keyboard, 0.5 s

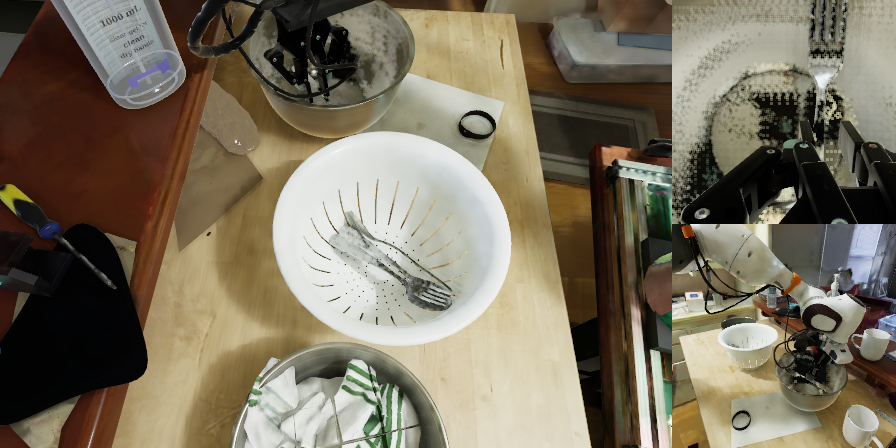R -31 519 508, 15 95 -27, -87 0 -49, 26. Camera 579, 0 89 45, 100 0 0

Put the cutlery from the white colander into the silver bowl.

> r72 x1
